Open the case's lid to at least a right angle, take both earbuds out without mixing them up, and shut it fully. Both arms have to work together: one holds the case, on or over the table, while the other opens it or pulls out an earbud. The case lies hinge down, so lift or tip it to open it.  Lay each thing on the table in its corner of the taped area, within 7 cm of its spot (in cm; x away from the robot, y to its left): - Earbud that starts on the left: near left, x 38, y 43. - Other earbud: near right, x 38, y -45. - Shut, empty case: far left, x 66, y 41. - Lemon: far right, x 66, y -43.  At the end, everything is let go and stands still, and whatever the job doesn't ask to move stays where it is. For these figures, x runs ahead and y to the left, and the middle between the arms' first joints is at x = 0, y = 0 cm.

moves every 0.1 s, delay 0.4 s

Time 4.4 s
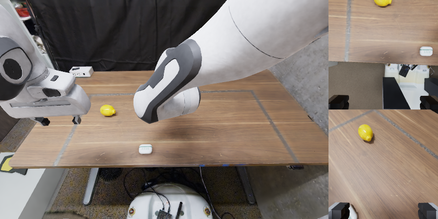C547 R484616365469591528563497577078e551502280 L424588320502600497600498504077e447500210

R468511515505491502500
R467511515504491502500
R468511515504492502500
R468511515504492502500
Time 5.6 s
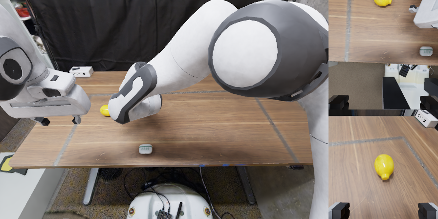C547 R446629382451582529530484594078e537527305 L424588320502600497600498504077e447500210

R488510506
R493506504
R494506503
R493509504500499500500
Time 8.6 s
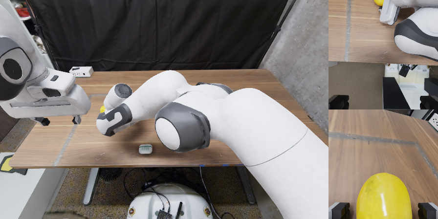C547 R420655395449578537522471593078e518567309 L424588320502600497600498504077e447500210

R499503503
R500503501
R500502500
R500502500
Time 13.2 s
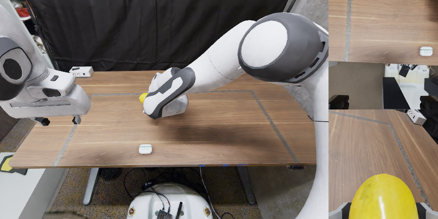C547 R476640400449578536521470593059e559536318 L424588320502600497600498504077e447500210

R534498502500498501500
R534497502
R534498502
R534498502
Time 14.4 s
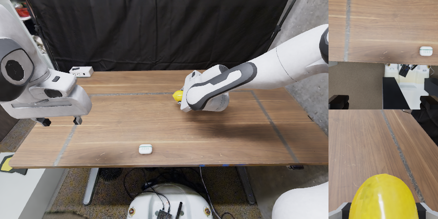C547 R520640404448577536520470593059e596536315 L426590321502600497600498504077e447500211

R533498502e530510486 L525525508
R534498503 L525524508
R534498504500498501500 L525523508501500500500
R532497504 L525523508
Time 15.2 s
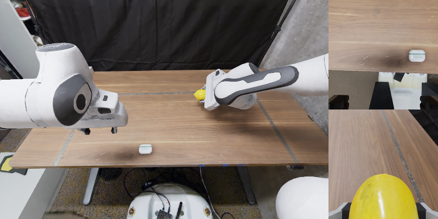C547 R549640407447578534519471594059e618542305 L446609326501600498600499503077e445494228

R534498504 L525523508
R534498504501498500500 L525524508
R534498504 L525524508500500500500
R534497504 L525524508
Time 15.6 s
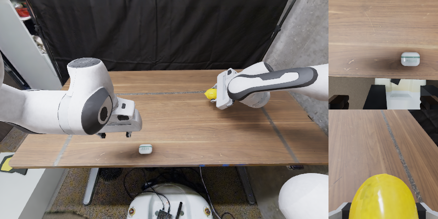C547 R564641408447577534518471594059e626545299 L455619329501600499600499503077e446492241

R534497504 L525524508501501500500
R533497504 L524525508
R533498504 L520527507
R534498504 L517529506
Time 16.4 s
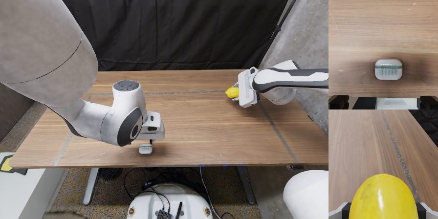C547 R593641411447578534517470594059e636552290 L474639334501600499600499502077e453497270

R516506503 L501496501
R507511503 L501498500
R502515502 L501502499
R506518502
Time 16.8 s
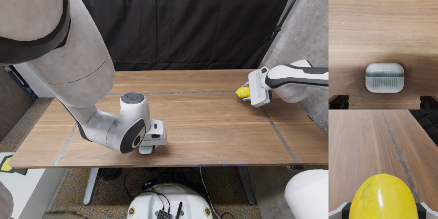C547 R608642412446577533516471594059e639555288 L476650334501600500600499502077e455502283

R504515502
R501509502
R499507502
R500507502
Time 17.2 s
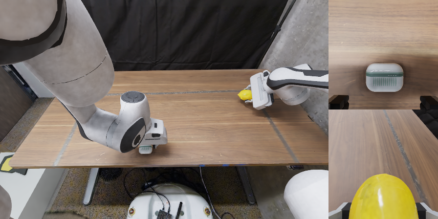C547 R612648412446577533516471594059e639559289 L476649334500600500600500502077e455502282

R500506501
R500505502
R500505502
R500505502
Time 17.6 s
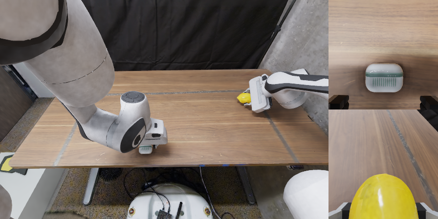C547 R612654412445577533516471594059e639563291 L476649334501600500600499502077e455502282

R500502501
hold
R500497501
R500497501
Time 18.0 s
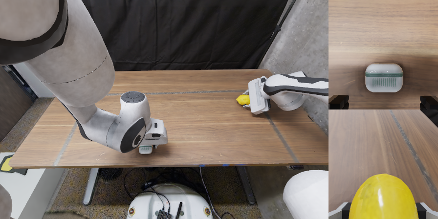C547 R612657413445577533516471594059e639565291 L476649334501600500600499502077e455502282

R500497501
R500498501
hold
hold
hold
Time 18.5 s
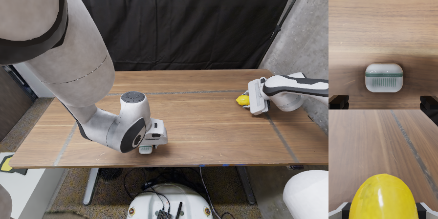C547 R612657413446577533516471594059e639565291 L476649334501600500600499502077e455502282

R500499500500499500519 L500510505
R500499500500499500519 L500520510
R501500500500500500513 L500526509
L500524504
R507491495 L500514500
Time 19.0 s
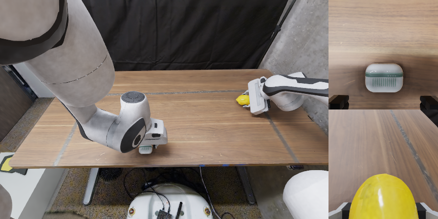C547 R612657413446577533516471594062e639565291 L476649335501600500600499502077e455503284

R513481491 L501510500
R517475489 L501504501
R513479490
R507487494
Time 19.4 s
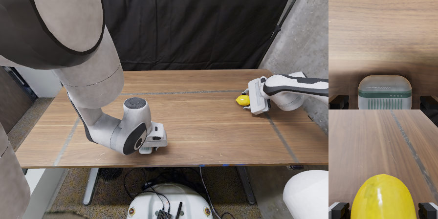C547 R613657413446577533516470594078e639564291 L476658337501600499600499502077e458508292

R502494497
R504493496
R505492496
R505491496
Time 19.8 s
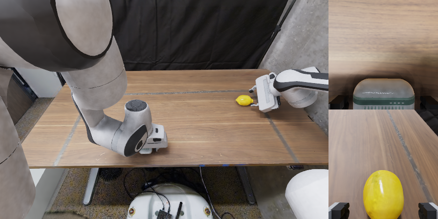C547 R619648409446577533516470594078e641560286 L476660337501600499600499502077e459510294

R504492496
R503494497
R503494497
R504494497
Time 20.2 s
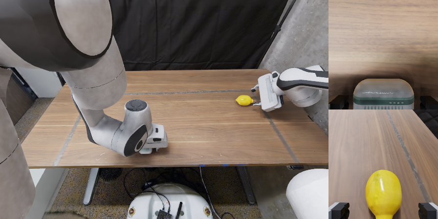C547 R621646408446577533516470594078e642558284 L476660337501600500600500502077e459510294

R502495497
R501497498
hold
hold
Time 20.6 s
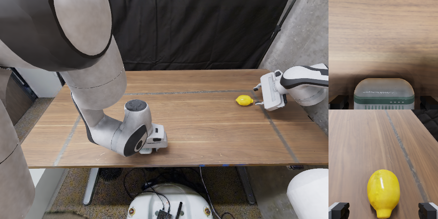C547 R622643407446577533516470594078e642556283 L476660337500600500600500502077e459510294

hold
L500500500500499501494
L500500500500499501494
L500500500500500501489
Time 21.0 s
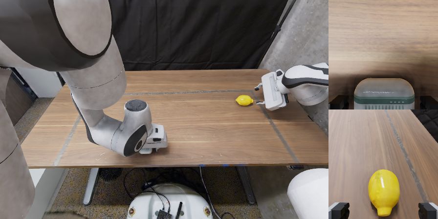C547 R623642407446577533516470594078e642556282 L476660337500600500600500502077e459510294

L500500500500500500489
L499500500500500500489
L499501500500500500489
L500501500500500500494
L500501500500500500494
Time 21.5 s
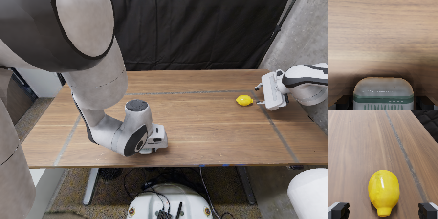C547 R623642407446577533516470594078e642556282 L476660337500600500600500503064e459510294

R487493497499499501500 L500486500500500500494
R475487494498498501500 L500471500500500500504
R468482493497498502500 L504460505502505498500
R470482493497499502500 L508463509503509497500
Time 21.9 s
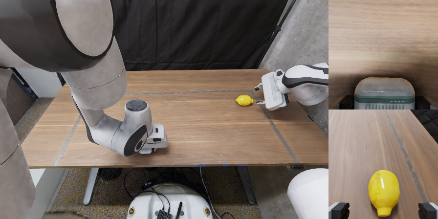C547 R623642407446577533516470594078e642555282 L476660337500600500600500503061e459509293

R472484493497499502500 L513475515505513494500
R471484492497498502500 L516479518506516493500
R471482493498498502500 L517480521507517493500
R471482494498499502500 L517481520506517493500
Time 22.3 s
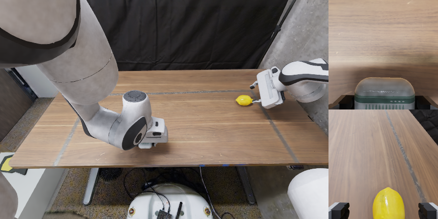C547 R613637405443577529514474596078e641551281 L477649339501600502600499498061e455503285

R472484493497499502500 L518482520506517493500
R471484493497499502500 L517482520506517493500
R471483494497498502500 L517483520507517493500
R472483493498498502500 L519482521507517492500
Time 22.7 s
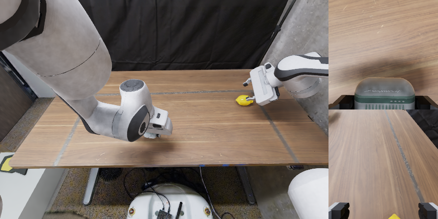C547 R600630402440576525512478597078e639546281 L484640346511599510596492474061e451500281

R472483493497499502500 L518482521506517492500
R472483493497499502500e492486501 L517482521506517492500
R471483494497498502500 L517482520506518493500
R470482495498498502500 L518482520506517493500
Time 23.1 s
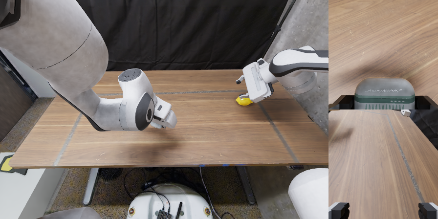C547 R588623399437575520510482598078e637541280 L491632355523596515585487449061e446501281

R471483495498499502500 L518482520506517493500
R472484493497499502500 L518481521507518492500
R472484493497499502500 L516482520506518492500
R471483494497498502500 L516482520506517493500
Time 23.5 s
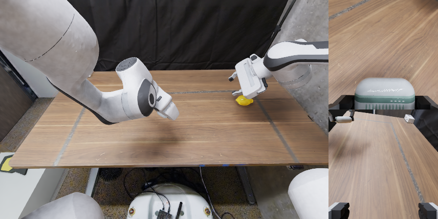C547 R576616396434574515507486599078e635536280 L498625363537592516568485428061e438503284

R470483495498498502500 L518481520506518493500
R471483495497498502500 L519480520507518493500
R471483494497499502500 L517481521506518492500
R471483494497499502500 L516482521506517493500
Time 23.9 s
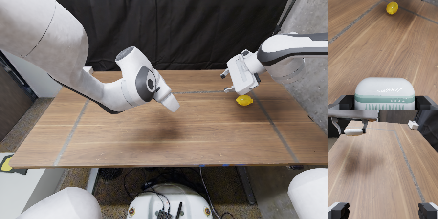C547 R564609393431572511505490599078e632533281 L505617372550586514546488412061e429507289

R471483495498499502500 L518482520506518493500
R471483495498498502500 L518481520507517493500
R471483495497498502500 L511489512503510496500
R471484494497499502500 L503497504500503499500
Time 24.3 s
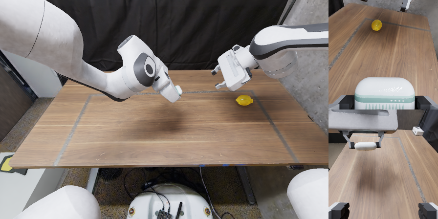C547 R551602390429570506503495600078e630530283 L512610380561579508520494402061e421514295

R483490498 L500501498
R484497499499500500500e492495505
R483501499
R477501499499499501500
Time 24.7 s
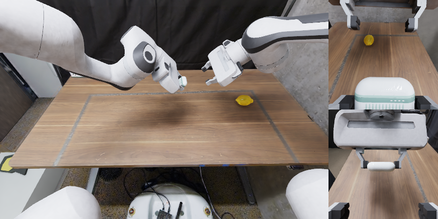C547 R539595387426568501500498600078e627528284 L518604386567574501502499400061e417522301

R486500502
R494503502
R495505503
R490506501
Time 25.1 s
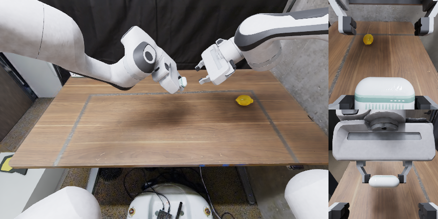C547 R531594386426567499499500600078e625527286 L518604386567574501502499400061e417521301

R490505502
R494504502
R495503502
R493504502
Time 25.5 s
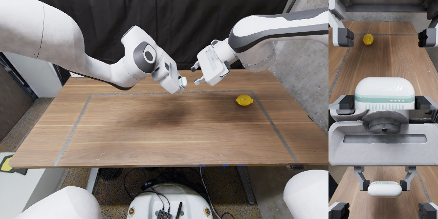C547 R527595386426567498498501600078e623527289 L518604386567574501502500400061e418521301

R492504502
R495503502
R499501502
R501500502
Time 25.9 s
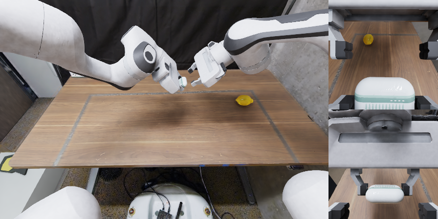C547 R525596386426567498498501600078e622527290 L518604386567574501502500400061e418521301

R500500502
hold
hold
hold
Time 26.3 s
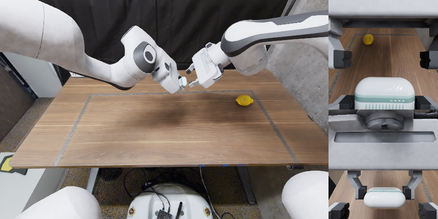C547 R523597386426567498498501600078e621528291 L518604386567574501502499400061e418521301

hold
hold
hold
R497504500500500500495
R494506499500500500495
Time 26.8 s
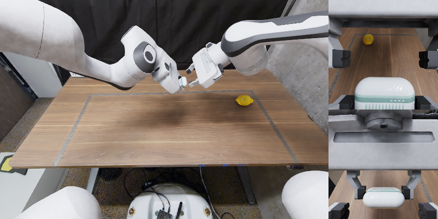C547 R523597386426567499499500600078e622528292 L518604386567574501502499400061e418521301

R492507499
R494505499
R496504499
R496505499
R494505499
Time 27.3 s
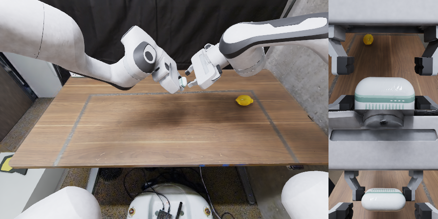C547 R521599386426567498498501600070e621529293 L518604386567574501502499400061e418521301

R494505500
R497502500
hold
hold
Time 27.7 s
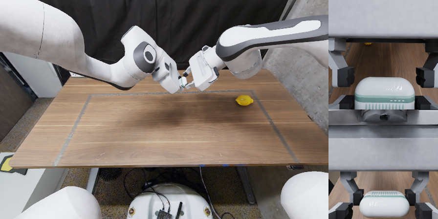C547 R519601386426567499499501600070e620529294 L518604386567574501502499400061e418521301

hold
hold
R501500499500500500495
R501500499500500500495
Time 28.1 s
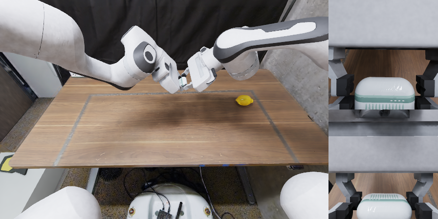C547 R518602386426567499499500600070e620530295 L518604386567574501502499400061e418521301

R500500499500500500495
R500500499500500500494
R500500500500500500494
R500500500500500500494
R500500500500500500494
R500500500500500500495
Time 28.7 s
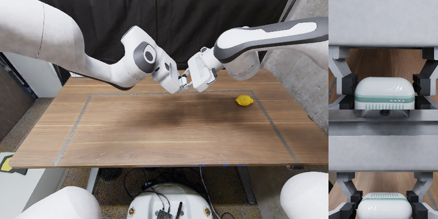C547 R518602386426567499499500600062e620530295 L518604386567574501502500400061e418521301

R500500500500500500495
R500500500500500500507
hold
hold
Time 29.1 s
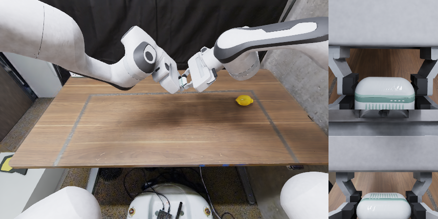C547 R518602386426567499499500600059e620530295 L518604386567574501501500400061e418521301

hold
R500499500500500508500 L500500501500500495500
R501499500500500517500 L500501501500500490500
R501499499500500523500 L501502500500500486500
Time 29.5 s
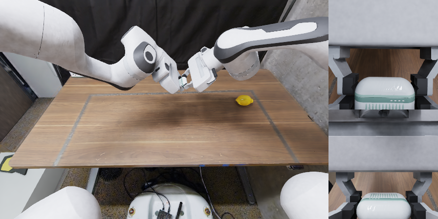C547 R518602386426567499499500600059e621531295 L518604386567574501501500400061e417522301

R502501498500500522500 L502504499501500486500
R502499498500500519500 L501501499501500487500
R501497499500500519500 L501499500501500487500
R502498499500499520500 L501500500500500487500
R502499499500499521500 L502501500500499487500
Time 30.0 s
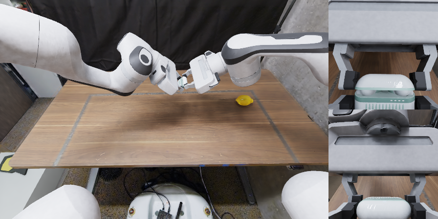C547 R519601386412548499499501600059e629544295 L518605386576565500501499400061e410528303

R502500499500499521500 L502501500501499487500
R502500498500500521500 L502501499501500487500
R502499498500500520500e501531497 L502501500501500487500
R502499499500500520500e498524499 L502501500500500487500
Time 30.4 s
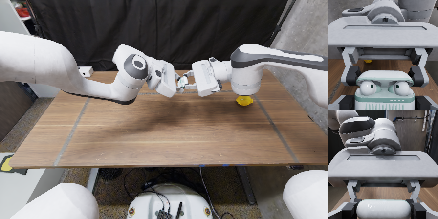C547 R519601386402522499499500600059e636564294 L518605386587550501501499400061e401540305

R501499500500499520500 L502500501500500487500
R501499500500499521500 L501500501501500487500
R501501499500499522500e493524502 L501502500501500488500
R502501498500499521500e494503508 L502502499501500487500
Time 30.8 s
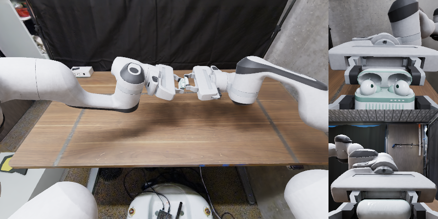C547 R520601386400492499499500600059e638584291 L519606386594534501501499400061e395555306

R501498500500499512500 L502498501501500492500
R499500501500500503500
hold
R500498498 L502498499
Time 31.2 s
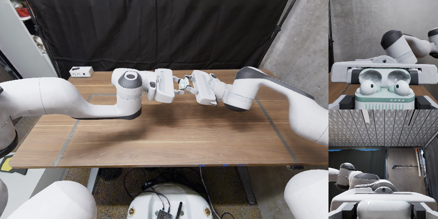C547 R521601386407464499499500600059e636593291 L519606386599516501502499400061e391568305

R500501499
hold
hold
hold
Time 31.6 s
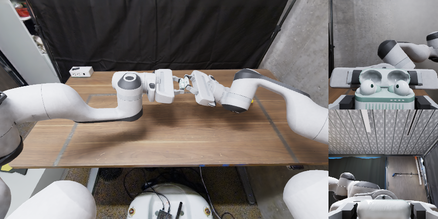C547 R521600386409457499499500600059e635592293 L519606386599512501502500400061e390573305

hold
R499500499500500500514
R499500499500500500511
R500500500500500500508
R502501503
R502500502
hold
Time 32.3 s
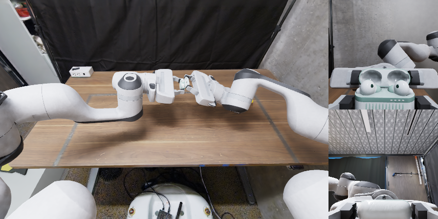C547 R520600385409458499498500600067e636592293 L520606386599512502502500400061e390573305

R505501499500500492500 L503502498499500505500
R509502498500500483500 L507505497499500510500
R517504495500500478500e511433496 L514509495500500514500
R520506492500500479500e507432494 L519511495500500514500
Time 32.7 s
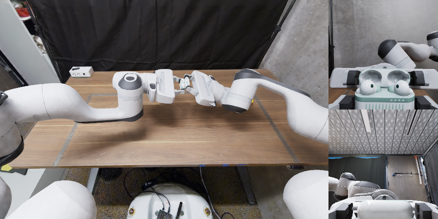C547 R521600386409458499499500600070e636590293 L520606386599512502502500400061e391573305

R523514492500500480500 L522517493500500513500
R524516491500500481500 L524518493500500513500
R526518491500500481500 L525517492500499513500
R527517490500500480500 L524517493500499513500
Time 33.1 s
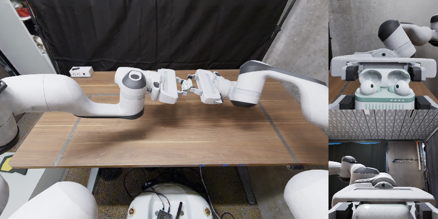C547 R525602385402480499499500600070e639575291 L523608384597525501501500400061e394564308

R525516491500500479500 L524517493500500513500
R524516491501500479500 L523518494500500513500
R525517491501500480500 L524517495500499513500
R526517491500500481500 L525516494500499513500
